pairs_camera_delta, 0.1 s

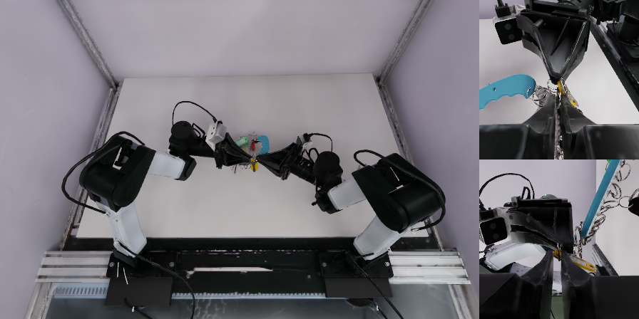R 69 -4 789, -83 -47 31, 1 53 85, 3. L 23 -6 792, 99 10 -14, -15 85 -51, 2. Camera 853, -3 -49 -87

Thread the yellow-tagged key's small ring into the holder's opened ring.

R: position x=+2 y=-2 z=+0 rotation rx=-0.3 ry=+2.6 rz=+4.9 grip=-3 | L: position x=+0 y=+0 z=+0 grip=-2
